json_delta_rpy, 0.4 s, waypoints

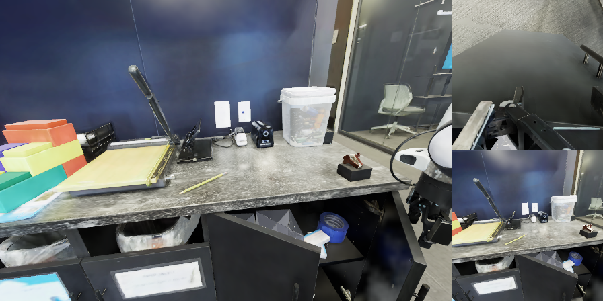R 596 -145 -62, 5 2 -100, -88 48 -4, 76. Camera 267 319 329, 93 -1 -37, -4 -100 -6

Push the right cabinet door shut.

{"arm": {"position": {"x": 40.6, "y": 51.3, "z": -3.9}, "rotation": {"roll": 5.7, "pitch": -9.3, "yaw": -26.4}, "grip": 0.84}}
